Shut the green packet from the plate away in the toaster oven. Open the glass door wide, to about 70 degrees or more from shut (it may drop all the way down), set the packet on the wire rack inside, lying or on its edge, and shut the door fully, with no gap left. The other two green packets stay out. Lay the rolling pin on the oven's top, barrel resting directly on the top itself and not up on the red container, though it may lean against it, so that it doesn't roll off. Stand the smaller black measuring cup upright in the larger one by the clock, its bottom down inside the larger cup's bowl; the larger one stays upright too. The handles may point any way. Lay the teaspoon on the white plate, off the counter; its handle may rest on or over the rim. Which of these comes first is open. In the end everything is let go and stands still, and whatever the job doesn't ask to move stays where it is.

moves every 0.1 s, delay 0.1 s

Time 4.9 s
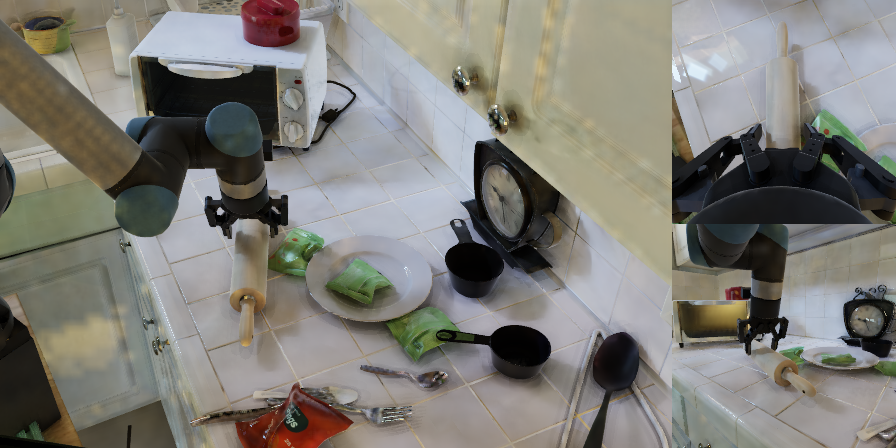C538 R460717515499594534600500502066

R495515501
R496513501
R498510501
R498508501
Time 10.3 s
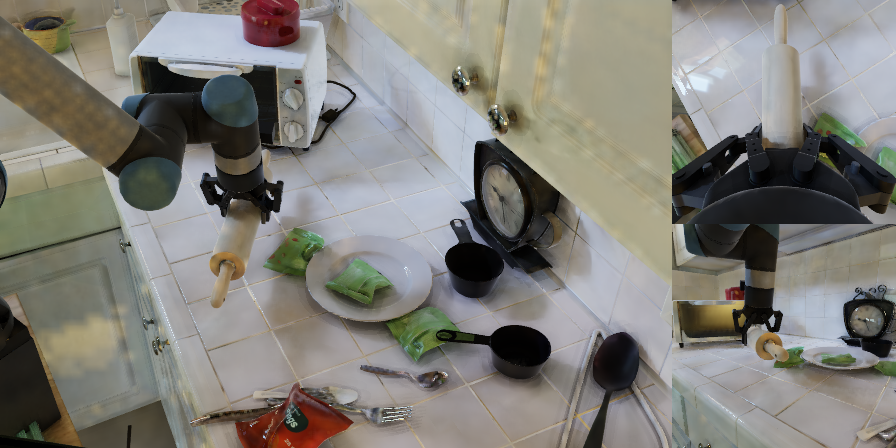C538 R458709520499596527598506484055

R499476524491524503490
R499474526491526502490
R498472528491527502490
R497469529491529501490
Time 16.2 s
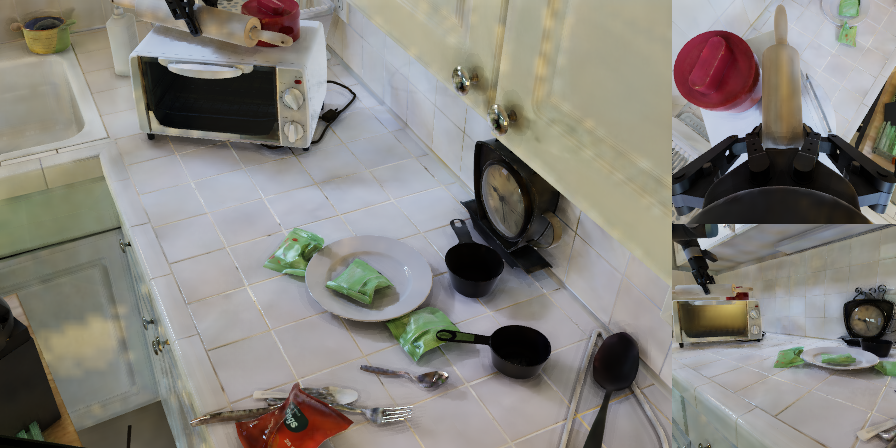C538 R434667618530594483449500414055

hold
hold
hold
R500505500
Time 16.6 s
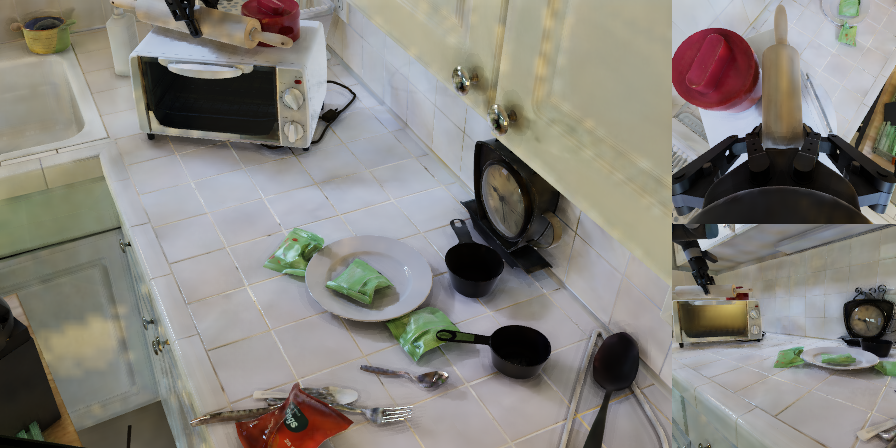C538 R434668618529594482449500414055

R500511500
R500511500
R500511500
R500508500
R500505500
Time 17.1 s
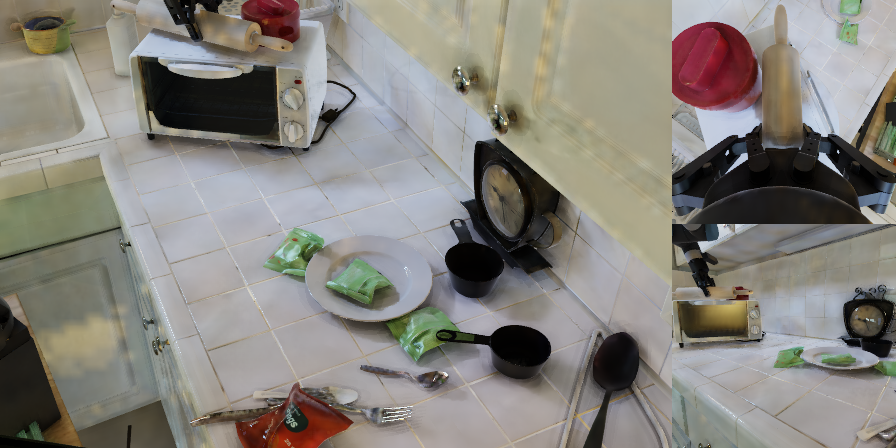C538 R434670618529594482449500414055

R500503500
R500502500
hold
hold
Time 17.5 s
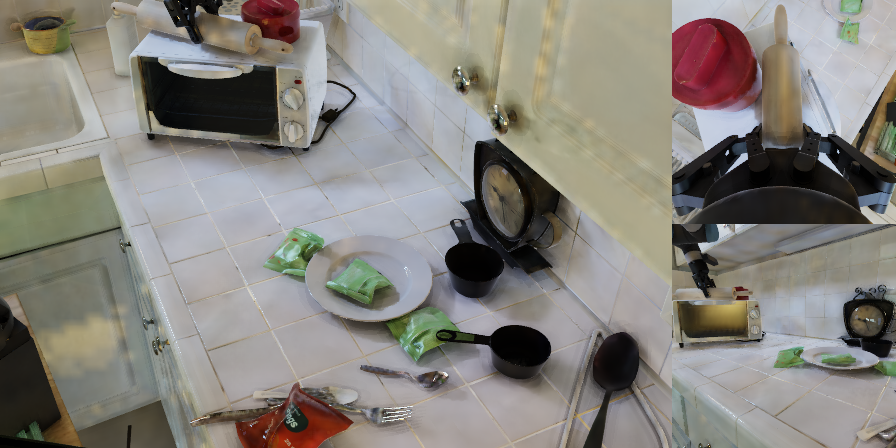C538 R434671618529594482449500414055

R500501500500500500523
R500500500500500500523
R500500500500500500523
R500500500500500500523
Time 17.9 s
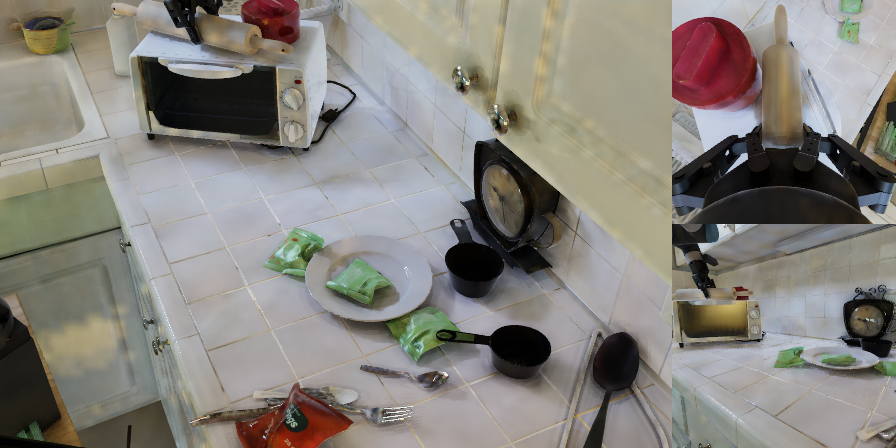C538 R434671618530594482449500414058

R500500500500500500520
hold
hold
hold
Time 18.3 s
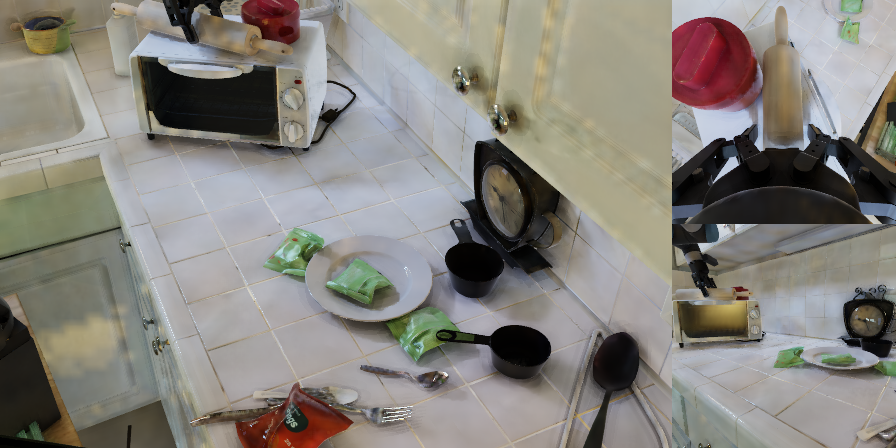C538 R434671618530594482449500414078

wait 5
R500494499
R500488499
R500482499
R500477500
R500475500
R500473500
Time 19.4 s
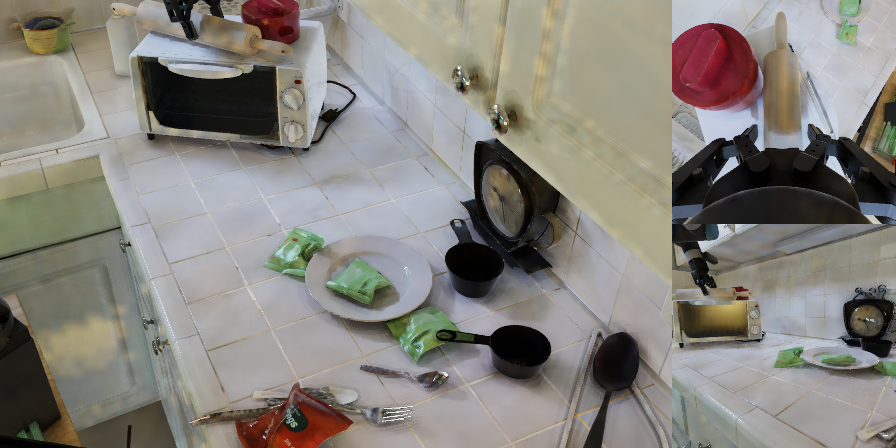C538 R434668618529594482449499414078

R500472500
R500471500
R500471500
R500471500
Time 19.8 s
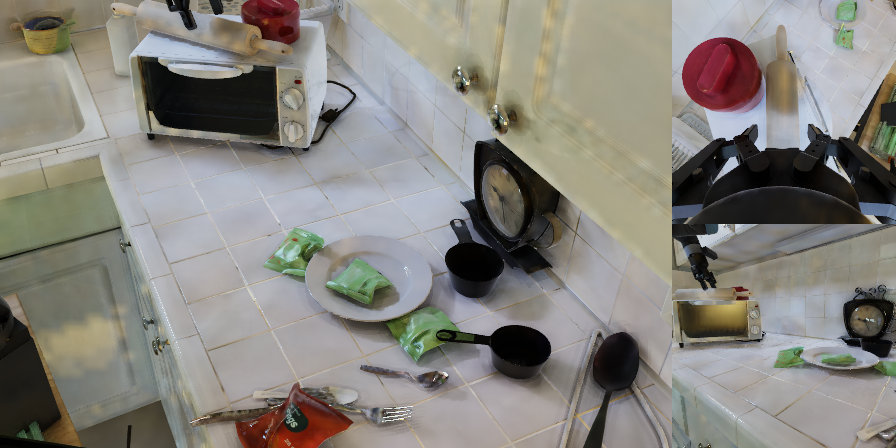C538 R434662618529594482449499414078

R500477500
R500483500
R500489500
R500492500
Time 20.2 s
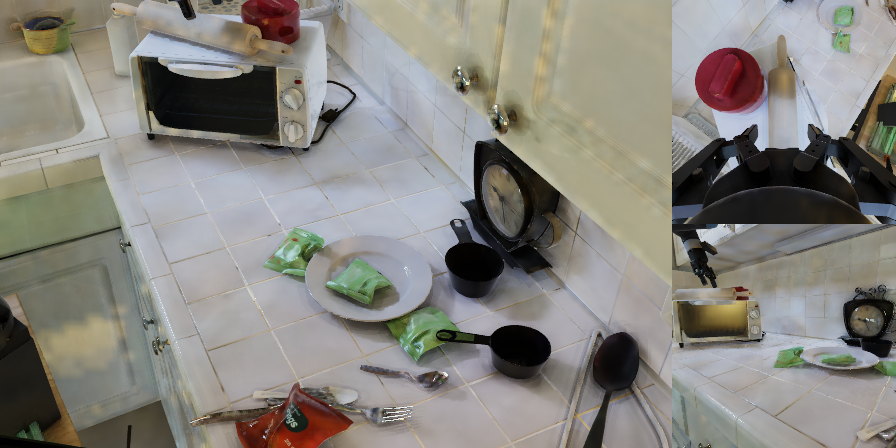C538 R434658618529594482449499414078

R500495500
R500497500
hold
hold
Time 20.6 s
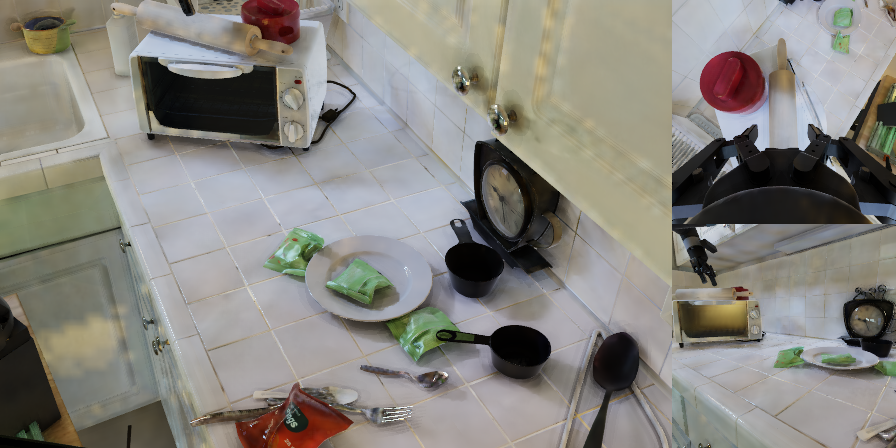C538 R434656618530594482449500414078

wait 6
R501502498501500501500
R503504495504499503500
R506507489508498506500
R510509482514497509500
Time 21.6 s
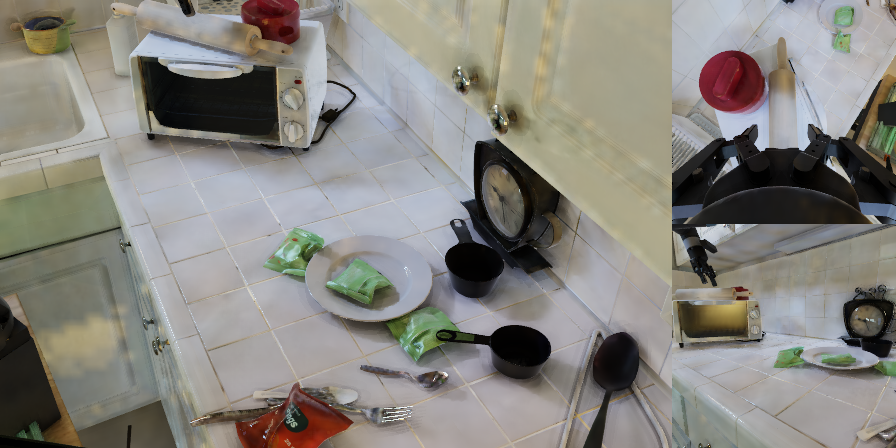C538 R434657618528595484449501414078

R513510475520495511500
R514510469526492512500
R513508464531489512500
R509504459535487509500
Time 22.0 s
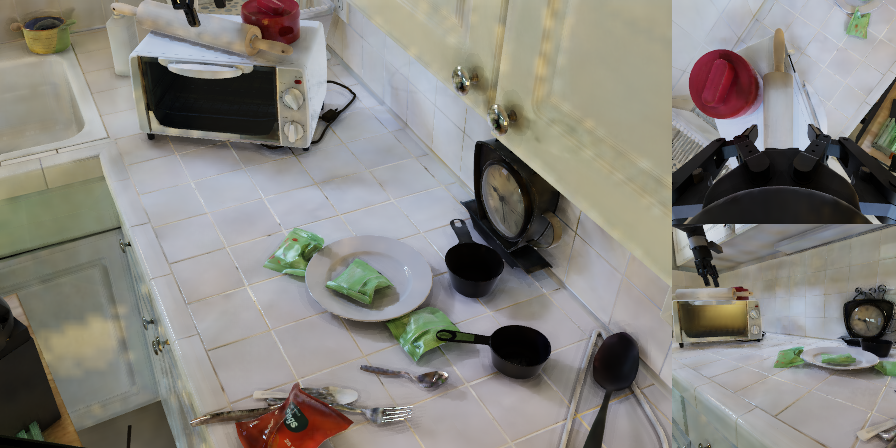C538 R437660611519598502453511412078

R505500456538484506500
R498495453540483501500
R492491452540482497500
R485487452538481493500
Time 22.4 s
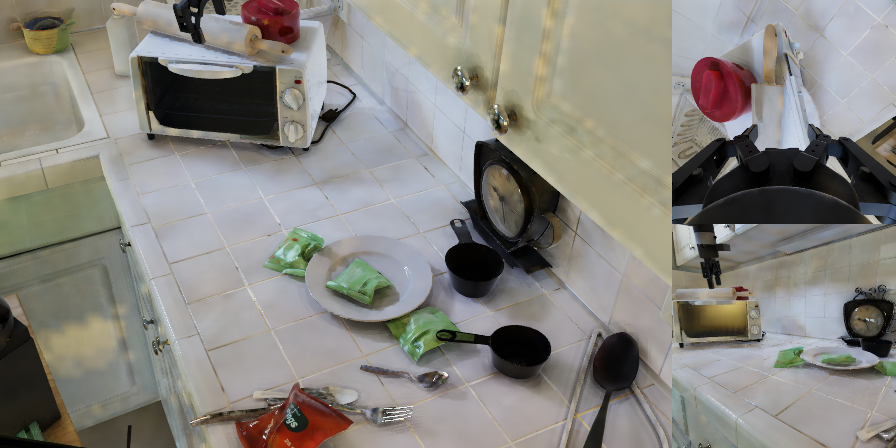C538 R438660601512593535463537415078

R480486454535482490500
R477485458530484488500
R477487465525487488500
R481490474518491490500
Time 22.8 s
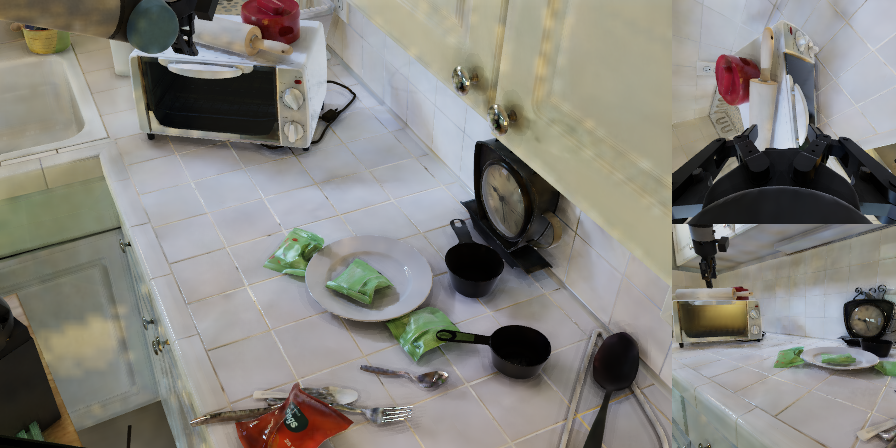C538 R433657590512578561479562425078

R487493483512494493500
R493496490507497496500
R497498494503498498500
R499499497
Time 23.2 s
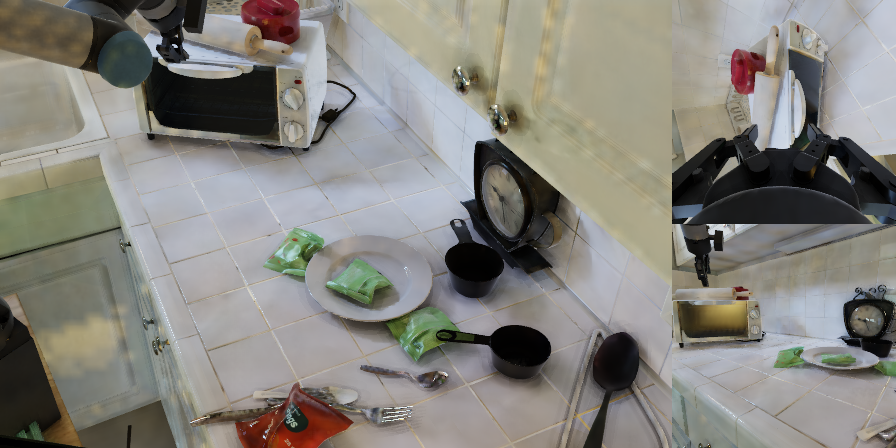C538 R430656586513571569486570430078

hold
hold
hold
hold
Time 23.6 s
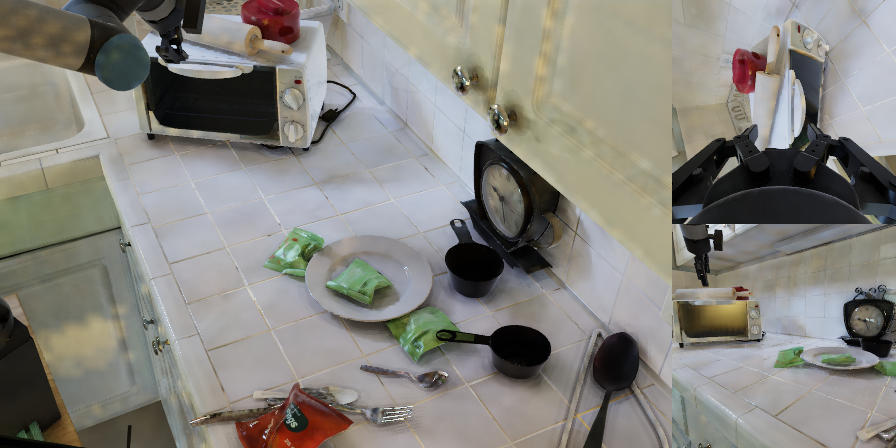C538 R430655586513571569487571430078

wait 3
R502502501501500500500
R504509503503500499500
R508518505505500499500
R510529507508501499500
R511538507510501498500
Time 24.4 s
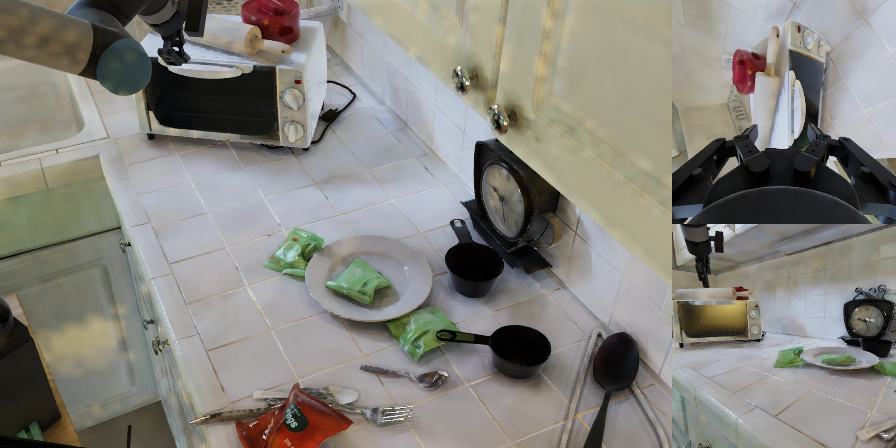C538 R431658587513569571487573432078

R509542506512500498500
R506542504512500498500
R502538502511500498500
R500530500508500499500
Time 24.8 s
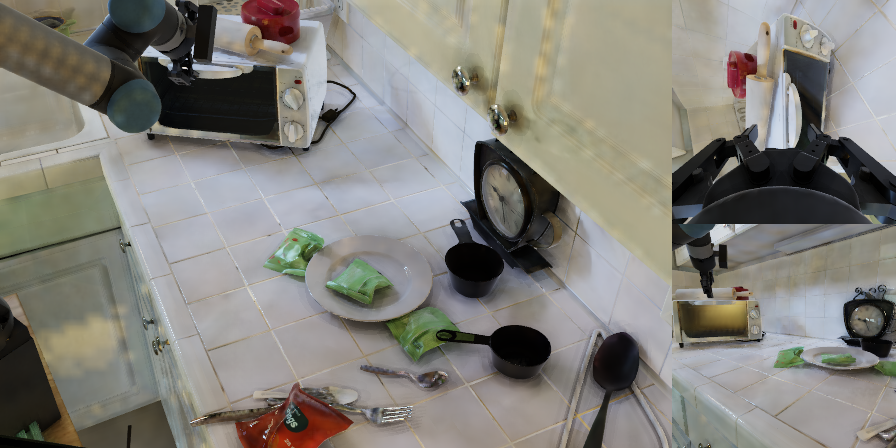C538 R433667588515561578489579440078

R499520500506500499500
R499512500503500500500
R499507500
R500504500
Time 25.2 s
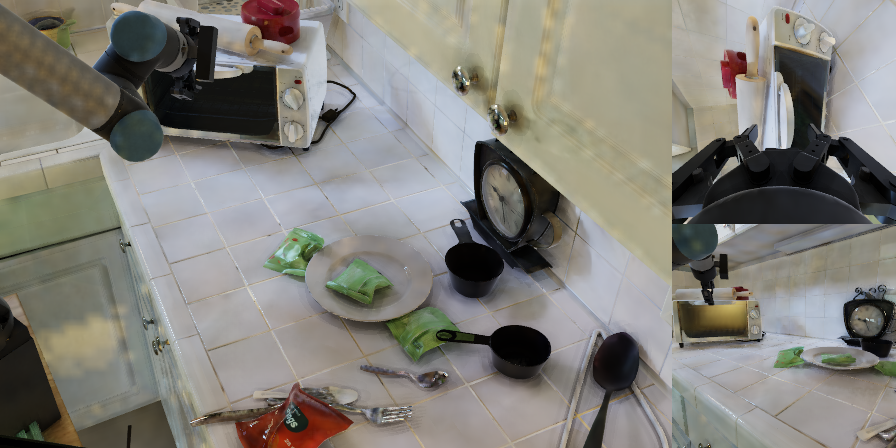C538 R433672588515558580489582443078

R500503500
R500502500
hold
hold
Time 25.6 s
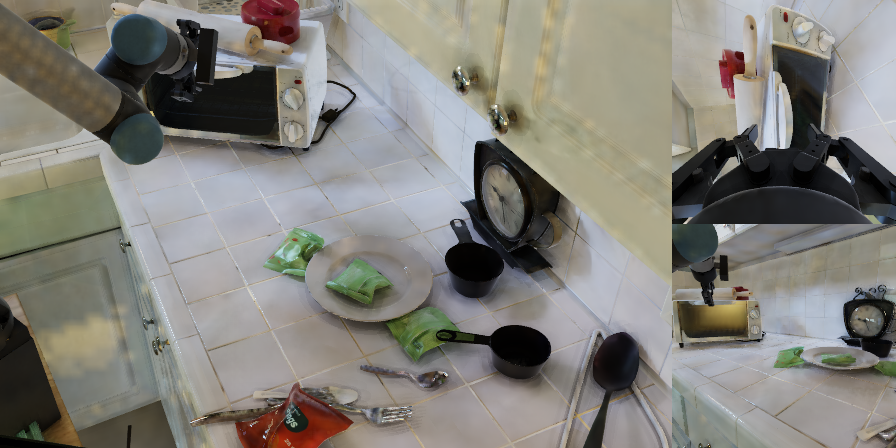C538 R433672588515558580489582444078

hold
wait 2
R501503505500500500460
R502507509500500500460
R502510514500500499460
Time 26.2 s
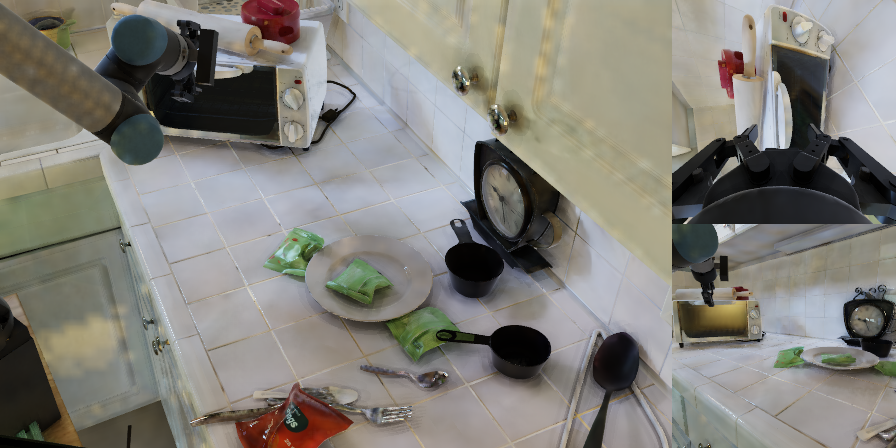C538 R433673588515558580489582443078

R502509513
R502509513500499499465
R502508511500499500481
R501507509500499500492
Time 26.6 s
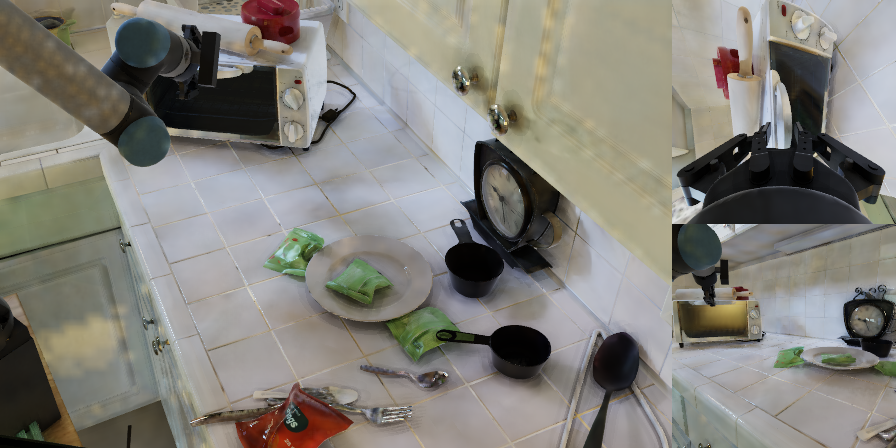C538 R433676591515558580489582443038

R501506508500500500492
R501504506
R501503505
R500502504
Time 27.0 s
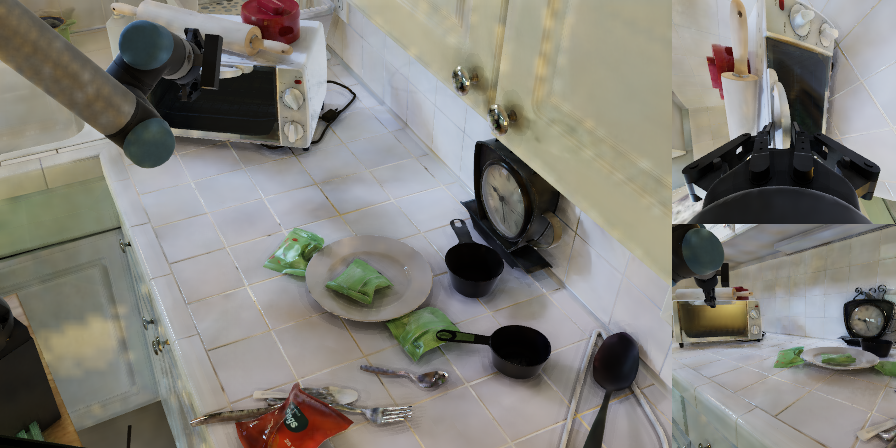C538 R434677593515558580489581443030

R500502503
R500501502
R500501501
hold
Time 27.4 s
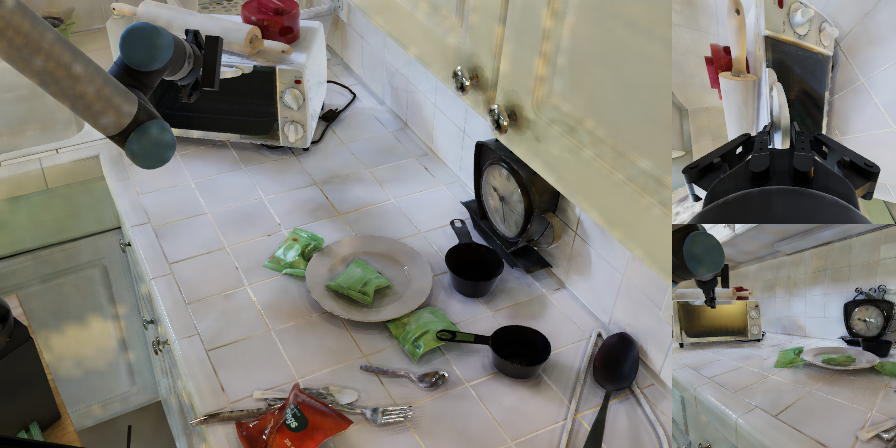C538 R434678593515558580489582443030

R500501501
R499501498501499499500
R498501495
R497502489503499499500
R497503484503500499500
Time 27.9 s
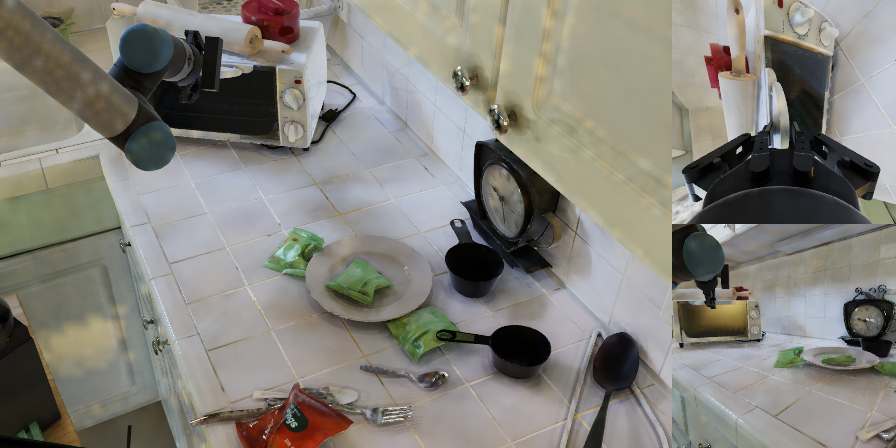C538 R434678592515557581489582444030

R497502483504500499500
R496503481504500499500
R496504479504500499500
R496504481503500499500
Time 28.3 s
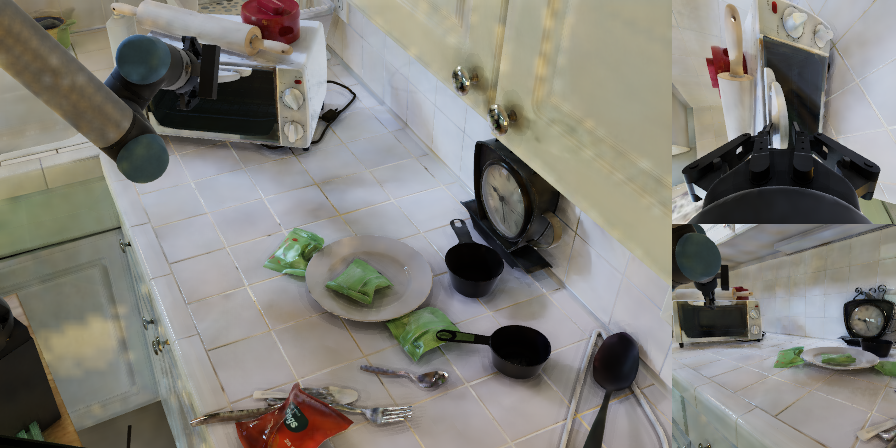C538 R433679588515554583490584447030

R496505480504500499500
R496506479504500499500
R496505481504500499500
R496507481504500499500
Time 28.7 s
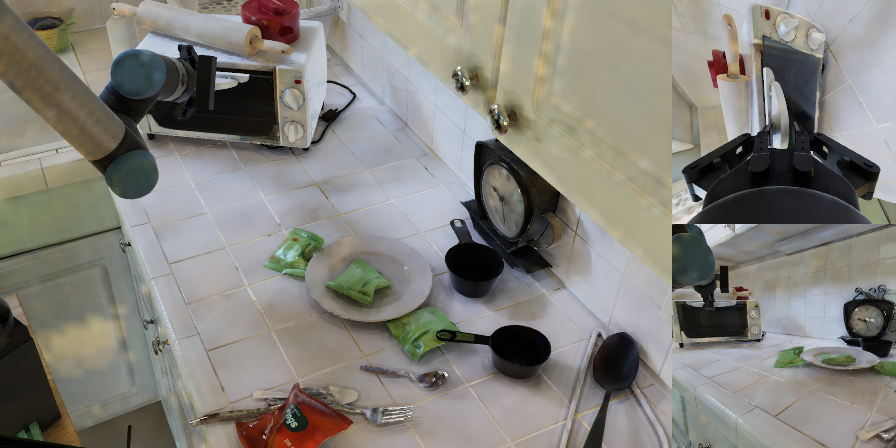C538 R432680583515552584490586449030

R496508480504500499500
R497508482503500499500
R497509481503500499500
R497510481
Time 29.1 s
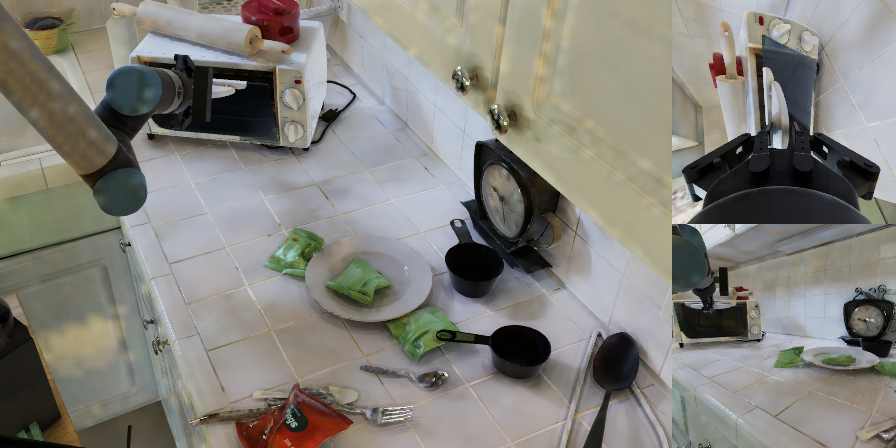C538 R431682579516549586491587452030

R497509483503500499500
R497510482
R497511482
R497511483
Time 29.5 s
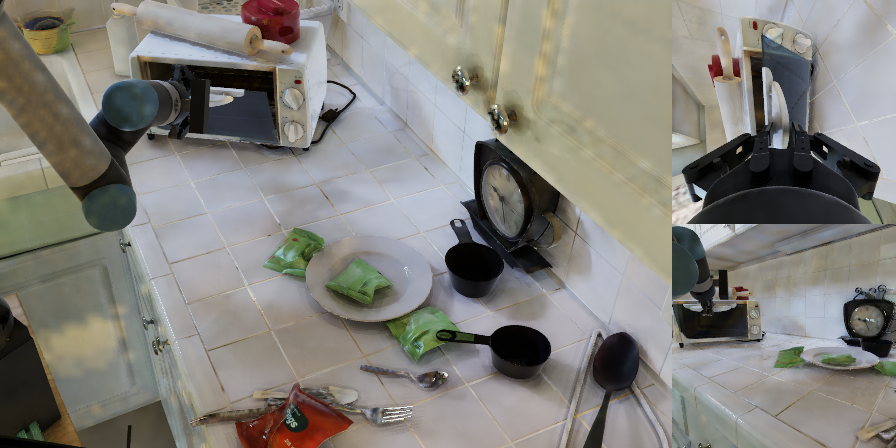C538 R430685575516547587491588454030

R497512483
R497513483
R497512484
R497513484
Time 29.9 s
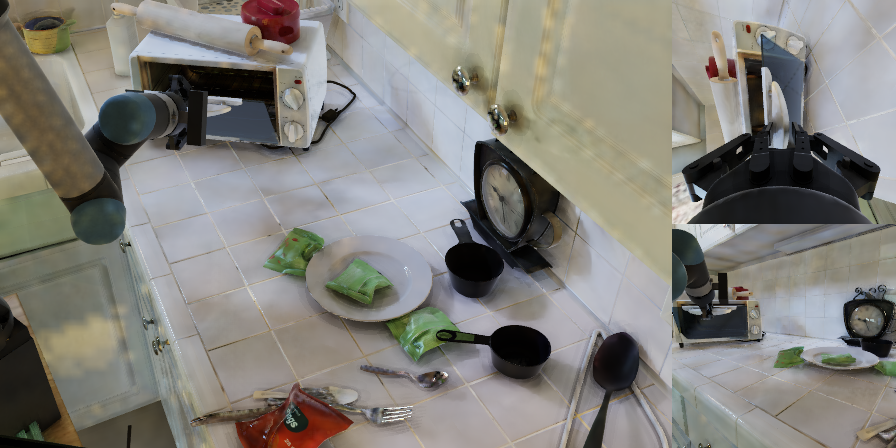C538 R430688570516547587491588454030

R497514484
R497513485
R497514485
R497515485
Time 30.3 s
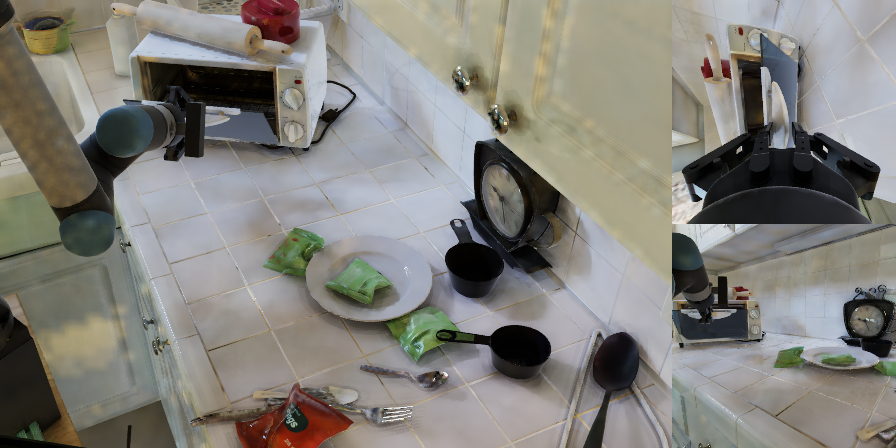C538 R429691567516547587491588454030

R497514487
R497516486499500500500
R497517486
R498516488
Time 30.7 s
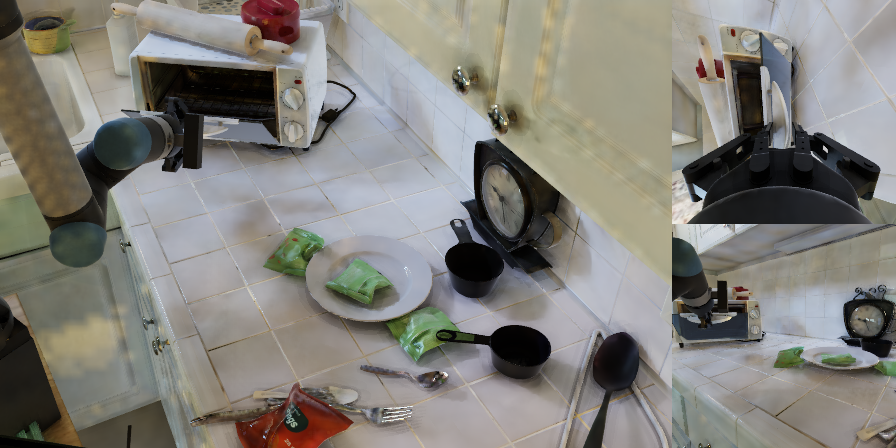C538 R428695563516547587491588454030

R498517488497500500500
R498517488496500501500
R498516489496500501500
R498517489496500501500
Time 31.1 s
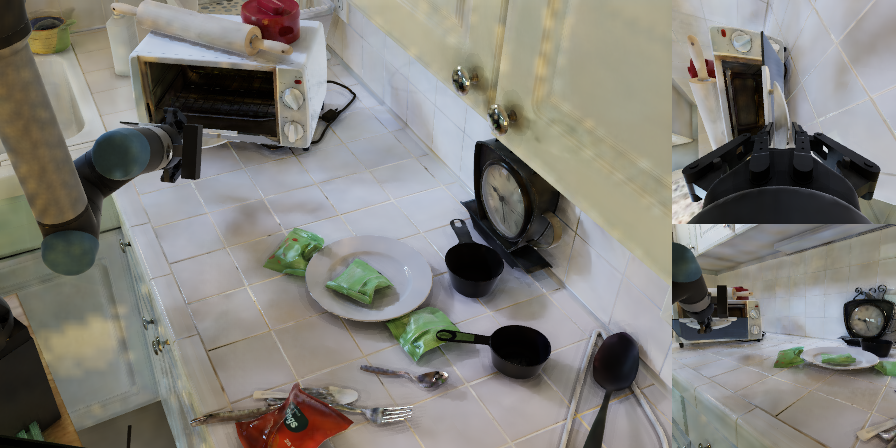C538 R428699560516549586491587452030

R498519489495500501500
R499518490496500501500
R499519490495500501500
R499520490495500501500
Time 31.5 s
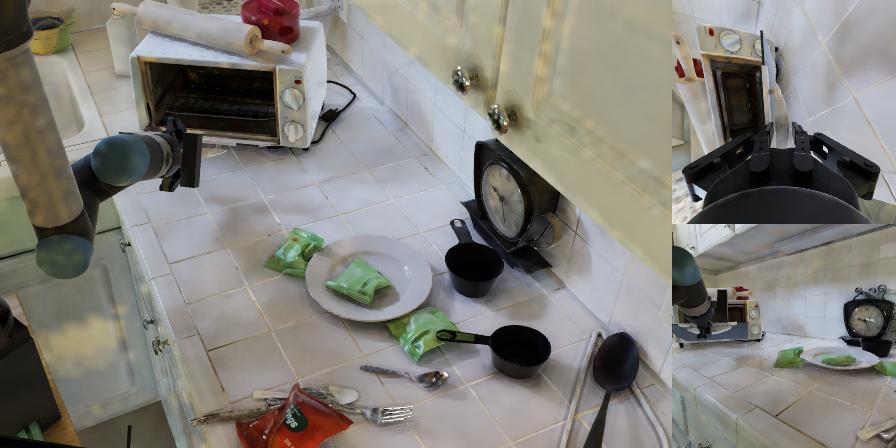C538 R427703558516552584490585449030

R499518491496500501500
R498520492495500501500
R498521492495500501500
R499520493495500500500
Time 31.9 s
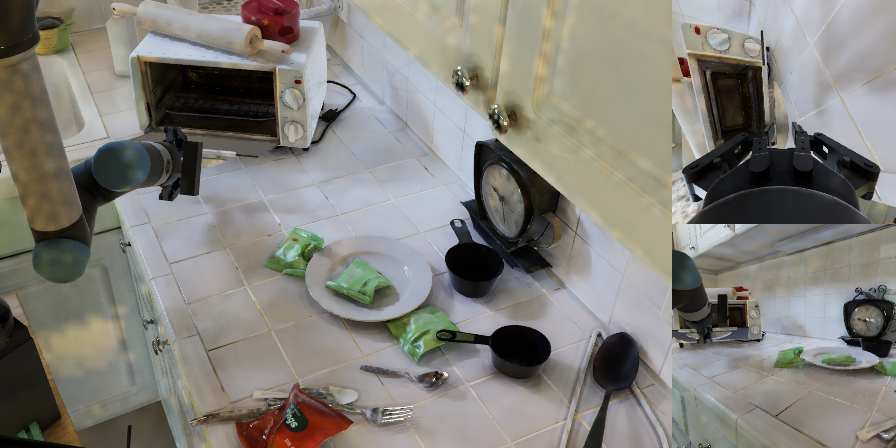C538 R427707556515555582489583446030

R499521494495499500500
R499521494495499500500
R499519495496499501500
R499517496496500501500
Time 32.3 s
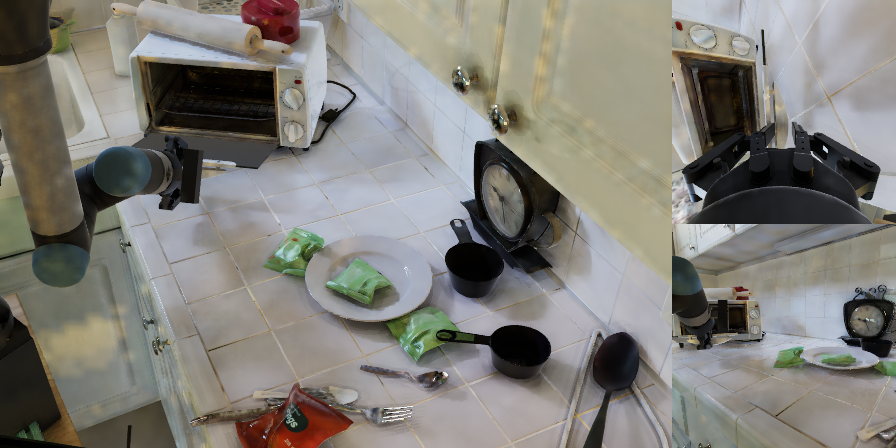C538 R426712554515559580489581442030

R500515497497500500500
R499507494
R499500490
R498493486
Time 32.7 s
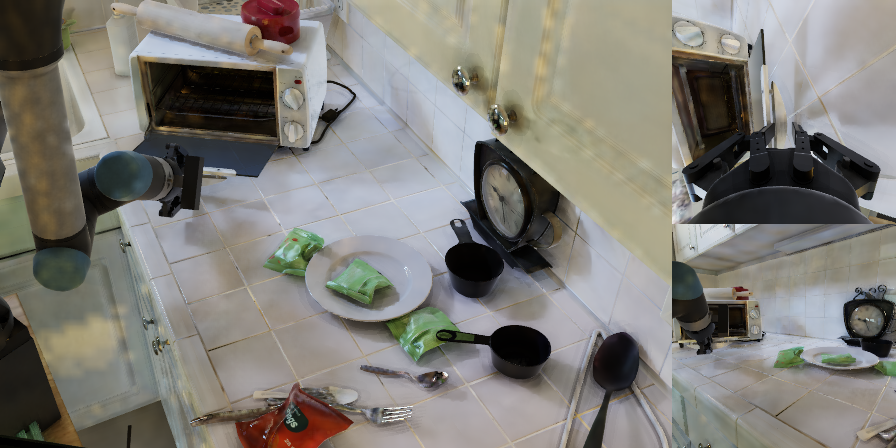C538 R426715553514561578488579440030

R497489483
R498489486
R498485489499496496530
R499482493498493491530
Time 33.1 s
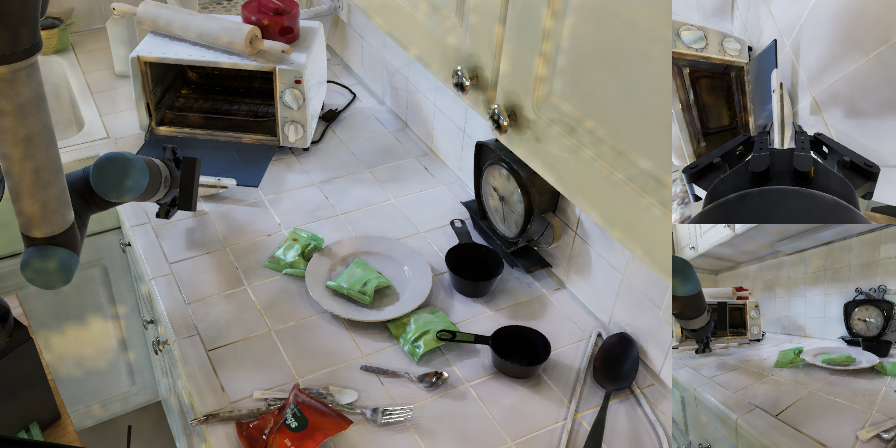C538 R426713550514561578489579440030

R499480495498490488530
R500478498497488485540
R500476499497488484540
R500475501497487483527
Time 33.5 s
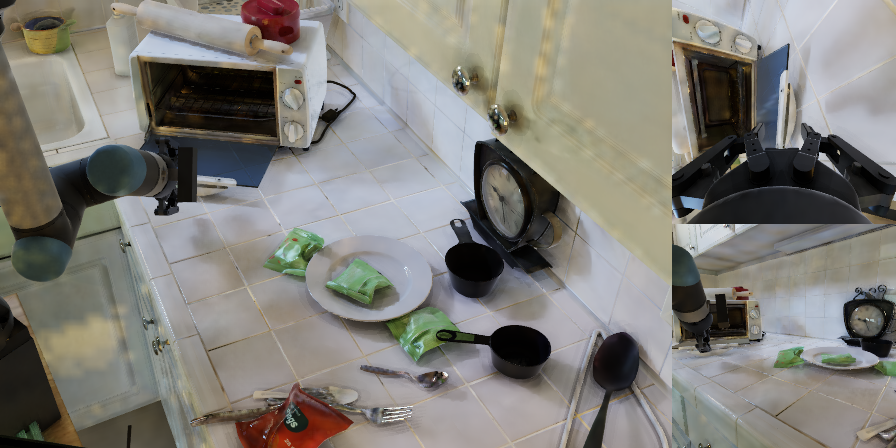C538 R425708549514561578502578438060

R501480501498490487525
R501486501499493491517
R501491501499496494500
R501495501500498497500
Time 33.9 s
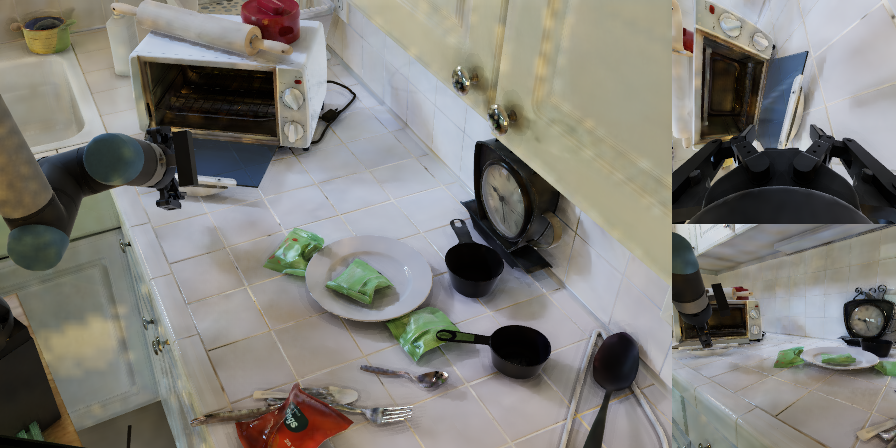C538 R425704549514561578514577437085

R501497501
R501498501
hold
hold
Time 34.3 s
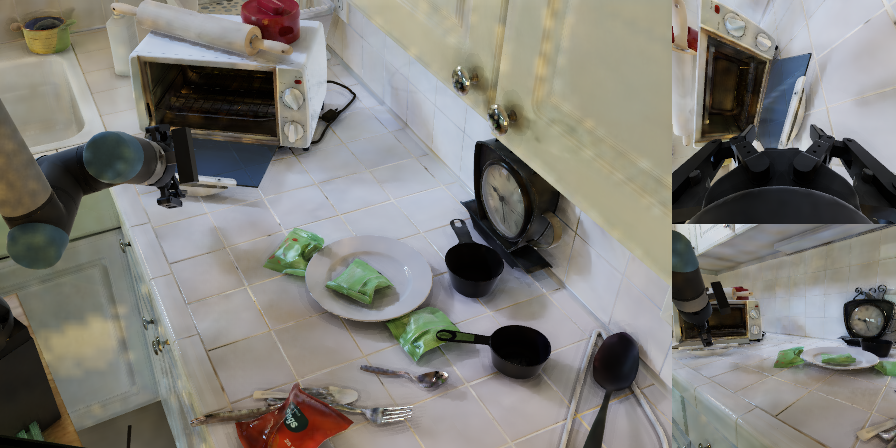C538 R426703549514561578516576437085

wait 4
R501501499499499499500
R507503497497498496500
R515505494494495493500
R526508490491492488500
R536510486487488484500
R546512481484485479500
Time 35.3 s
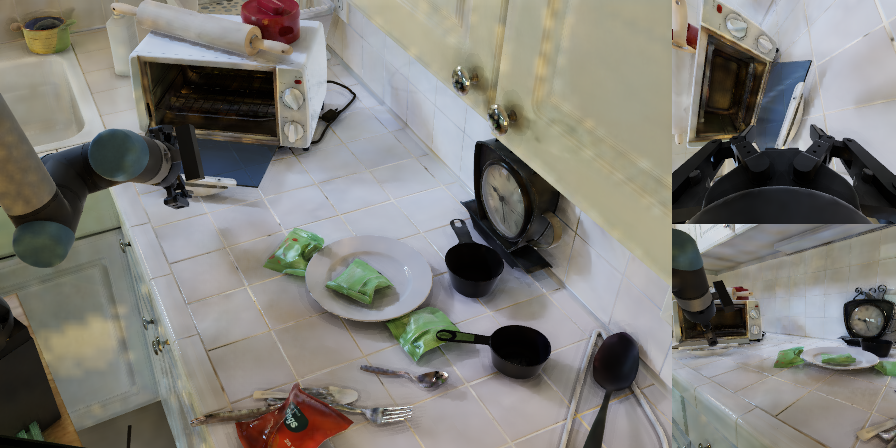C538 R430704547515564575525572435085

R554513477480481476500
R560513472478478474500
R565512468475475473500
R567511465474472473500
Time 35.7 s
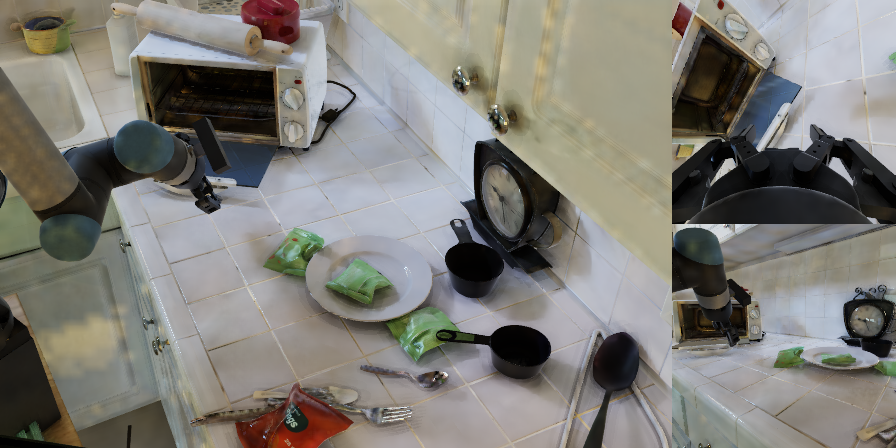C538 R443707542518572567549552430085

R567508462473470474500
R566505461472469476500
R564502460472469478500
R560500460473469480500
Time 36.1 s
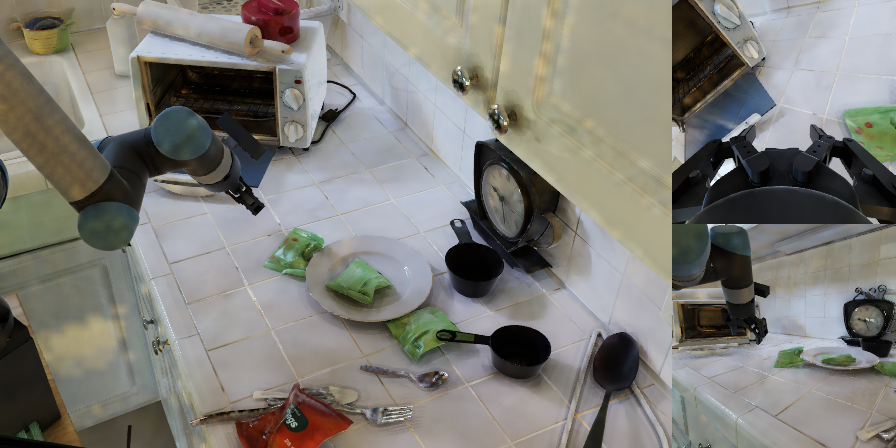C538 R459709533520582554574523437085

R554497461475470482500
R548496464477472485500
R541495468480475488500
R533496473484480491500
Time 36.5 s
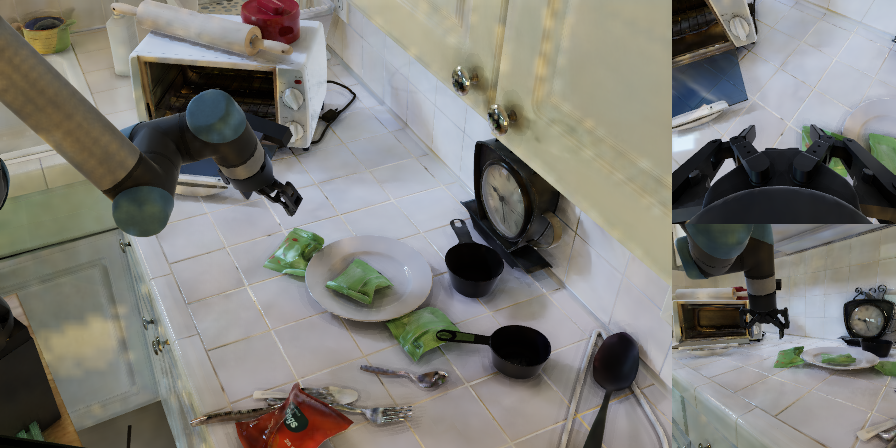C538 R471708525521589541590500455085

R523497480488485494500
R515499486493491497500
R508500491496495498500
R504501495498498500500
